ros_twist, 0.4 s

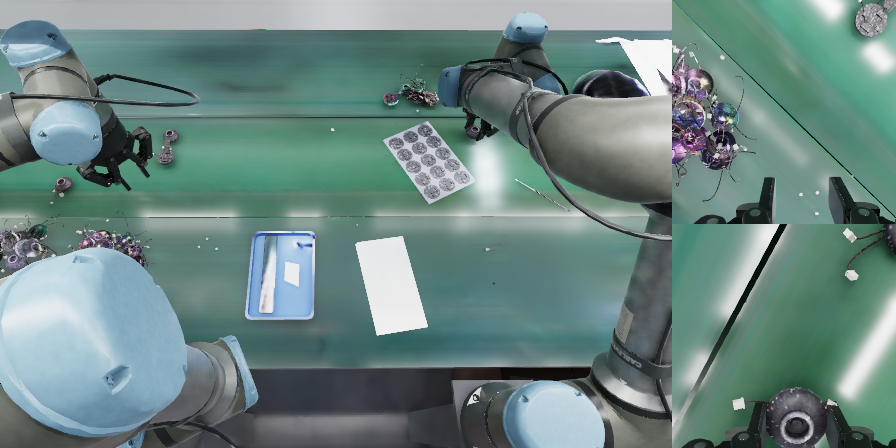R 697 -381 28, 0 -1 -100, -87 -50 0, 41. L 445 388 190, 0 0 -100, 71 -71 0, 38. Camera -2 2 872, 45 -1 -89, -1 -100 1

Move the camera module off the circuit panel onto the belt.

right_twist: {linear: {x: -0.002, y: 0.009, z: -0.005}, angular: {x: 0.00, y: 0.00, z: 0.03}}
right_gripper: {position: 0.030}
left_twist: {linear: {x: 0.000, y: 0.000, z: 0.000}, angular: {x: 0.00, y: 0.00, z: 0.00}}
left_gripper: {position: 0.038}
